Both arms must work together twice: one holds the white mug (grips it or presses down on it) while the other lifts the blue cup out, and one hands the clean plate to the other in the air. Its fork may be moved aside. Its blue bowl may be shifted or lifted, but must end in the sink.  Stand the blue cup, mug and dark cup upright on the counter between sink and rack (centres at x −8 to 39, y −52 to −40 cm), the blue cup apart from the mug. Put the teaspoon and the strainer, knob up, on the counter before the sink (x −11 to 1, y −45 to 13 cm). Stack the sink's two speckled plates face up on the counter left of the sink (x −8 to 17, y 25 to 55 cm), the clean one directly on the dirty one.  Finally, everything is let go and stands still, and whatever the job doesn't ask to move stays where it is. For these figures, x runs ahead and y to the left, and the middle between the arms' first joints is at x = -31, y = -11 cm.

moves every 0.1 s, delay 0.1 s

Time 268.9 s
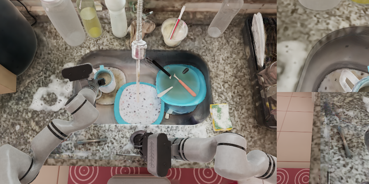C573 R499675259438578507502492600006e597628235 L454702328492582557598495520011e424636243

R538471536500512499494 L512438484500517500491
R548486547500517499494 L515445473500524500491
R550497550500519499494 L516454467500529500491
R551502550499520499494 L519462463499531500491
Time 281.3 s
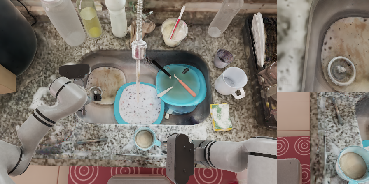C573 R522664257462592510505491599025e599614241 L453705306498598521600500508021e422628248

hold
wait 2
R484503498500499507500 L498508514503499500500
R467505496501499513500 L497516527507499500500
R461510494500499515500 L498522530508500500500
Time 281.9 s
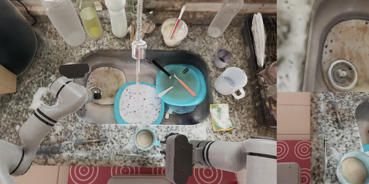C573 R518665256456589510505491599025e598617240 L452707310498597524600500509021e424629248

R462513495500499514500 L500525526506501500500
R475516498500500508500 L500523516503500500500
R486518499500500504500 L503519508
R492518501 L502518504
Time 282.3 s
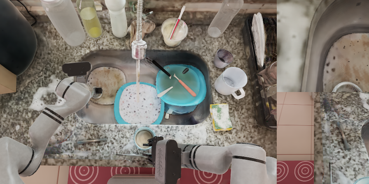C573 R506671255444582510504491599025e596629235 L451717318498595530600500510021e428632248

R493518501 L502518503
R496510501499501500475 L501511502501501500480
R498503501499500500474 L502503501501501500480
R500500502500500500485 L500500501500500501490
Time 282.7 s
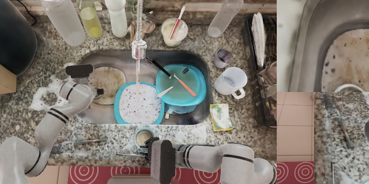C573 R503676255443582510505492600007e595633233 L452722319498595531600499509011e431633248

R500500501500500500494 L499500501500500501491
R500500500500500500493 L500500500500500500491
R500500500500500500494 L499500500500500500491
hold
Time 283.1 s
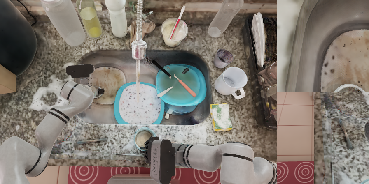C573 R503676255443582510505492600007e595633234 L452722319498595531600500509010e431633248

hold
R504483500 L499481499
R509467500 L500462498500501500491
R529463501 L504445491501511500491
R547469499 L506439481500518500491
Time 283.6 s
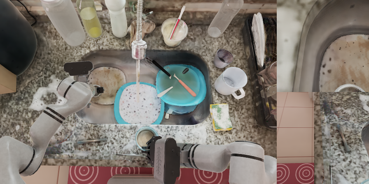C573 R506668255442581509504492600007e597628234 L453712318499595531600500505010e427630248

R562485499 L507439473500523500491
R567497498 L508439469501527501491
R569503497498501499494 L512445462500529501491
R568502497 L515450458500530500491
